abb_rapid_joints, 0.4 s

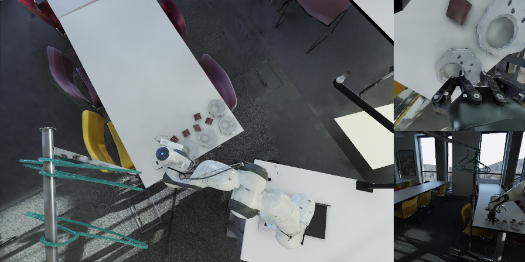R joints -18 44 5 -93 -5 137 -95, 664 -166 39, -1 -1 -100, -99 10 1, 44. Camera 469 -36 1442, 6 -25 -97, -98 -22 0
MoveAbsJ [-18.1,44.5,5.2,-93.3,-4.8,136.7,-95.3], vmax, fine, tool0;
g_MoveTo 44.4;

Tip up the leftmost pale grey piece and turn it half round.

MoveAbsJ [-18.4,45.3,5.6,-93.9,-4.4,138.6,-95.5], vmax, fine, tool0;
g_MoveTo 4.9;
